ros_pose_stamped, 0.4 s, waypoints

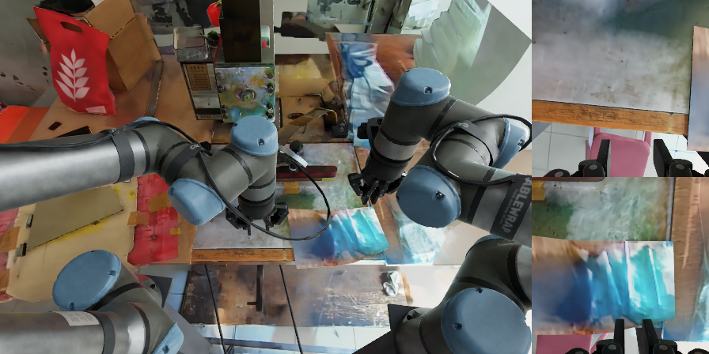R 272 -200 156, -1 0 -100, 17 -99 0, 18. L 185 59 109, 0 0 -100, 22 -98 -1, 39. Camera -138 -6 739, 61 8 -79, 12 -99 -1
right_pose: {position: {x: 0.2716, y: -0.1999, z: 0.1556}, orientation: {x: 0.996, y: 0.085, z: -0.006, w: 0.001}}
right_gripper: {position: 0.0177}
left_pose: {position: {x: 0.1853, y: 0.0587, z: 0.1093}, orientation: {x: -0.994, y: -0.111, z: 0.001, w: 0.003}}
left_gripper: {position: 0.0391}

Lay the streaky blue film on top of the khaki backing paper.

right_pose: {position: {x: 0.3157, y: -0.3408, z: 0.2148}, orientation: {x: 1.000, y: 0.024, z: -0.003, w: 0.000}}
right_gripper: {position: 0.0178}
left_pose: {position: {x: 0.2114, y: -0.0270, z: 0.0879}, orientation: {x: -0.994, y: -0.111, z: 0.001, w: 0.001}}
left_gripper: {position: 0.0387}
